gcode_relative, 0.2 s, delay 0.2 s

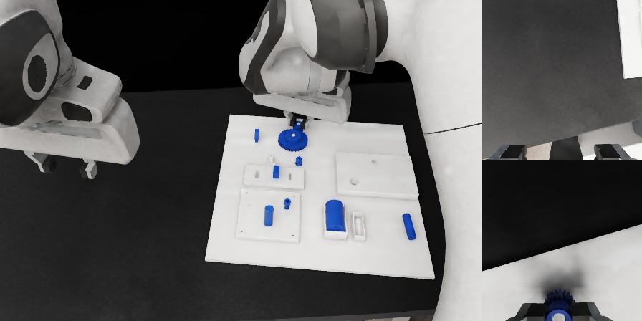R 652 -187 29, 0 0 -100, -44 -90 0, 15. L 332 191 257, 0 0 -100, -26 -97 0, 43. Camera -121 3 710, 70 -6 -71, -8 -100 0

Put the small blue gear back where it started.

T1 G91 G1 X-1.8 Y-0.5 Z21.3 A0.0 B0.0 C0.0 S0.0
T2 G91 G1 X0.0 Y0.0 Z0.0 A0.0 B0.0 C0.0 S43.3
